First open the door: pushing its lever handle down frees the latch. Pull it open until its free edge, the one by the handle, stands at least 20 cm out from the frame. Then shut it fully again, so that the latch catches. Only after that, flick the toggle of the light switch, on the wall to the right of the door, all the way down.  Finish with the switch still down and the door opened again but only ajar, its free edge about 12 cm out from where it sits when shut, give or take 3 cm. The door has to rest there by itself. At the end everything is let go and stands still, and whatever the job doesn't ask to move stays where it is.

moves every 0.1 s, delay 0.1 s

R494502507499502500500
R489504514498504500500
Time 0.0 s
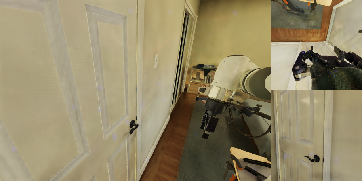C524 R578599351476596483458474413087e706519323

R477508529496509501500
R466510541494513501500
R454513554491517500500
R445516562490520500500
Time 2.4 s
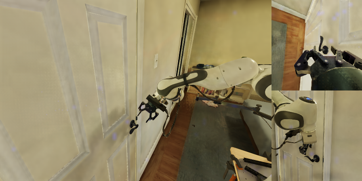C524 R512628419442580484422452540068e636536358

R492497503498504501500
R492497502499503501500
R493497502
R493497502
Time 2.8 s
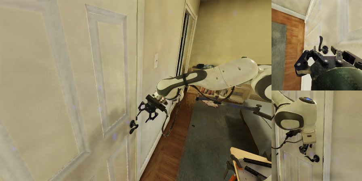C524 R512628419442580485423452542068e635536358

R494497502
R496499502
R498500502
hold
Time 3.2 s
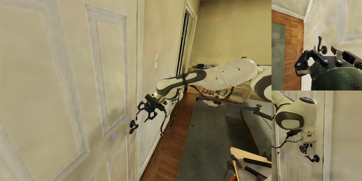C524 R510627419441579485424452543068e635537359

hold
hold
hold
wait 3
R496505496500500500478
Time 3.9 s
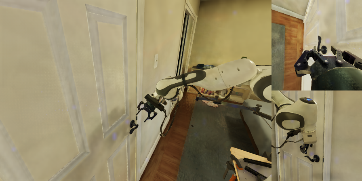C524 R510627420441579485424452543068e634537359

R492510494500500500478
R485521490500500500481
R478531488500500500492
R473537488
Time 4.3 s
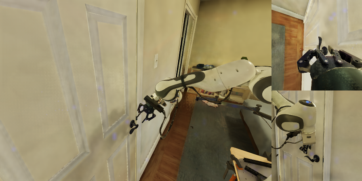C524 R508631417441580485424452544046e632539359

R470540488
R470538491
R470535493
R473528495
